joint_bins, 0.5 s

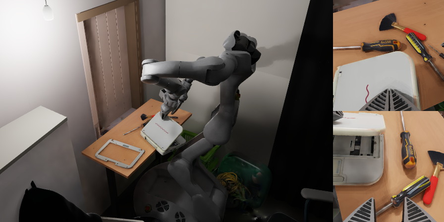R joints -102 -60 -11 -124 18 -44 32, 406 -205 89, 36 39 -85, 84 -54 10, 40. L joints -9 21 135 -123 -126 -7 51, 402 -52 135, 39 -24 -89, -53 -85 0, 0. Camera -235 1462 1308, 31 -77 -56, -93 -37 0

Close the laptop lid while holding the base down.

119 123 139 129 131 136 130 98 137 110 143 138 135 103 126 0
